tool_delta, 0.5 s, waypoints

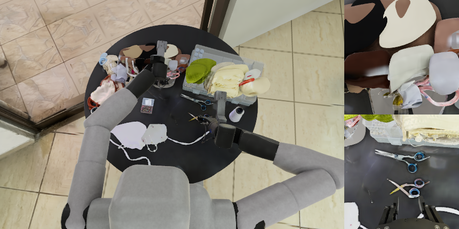R 161 1052 315, -14 86 49, 97 21 -9, 37. L -50 1105 509, -1 98 18, 100 3 -10, 18. Camera 1147, 1 95 30, 100 -1 0

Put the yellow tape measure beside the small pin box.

R500500500500500500501 L507502507508502513503
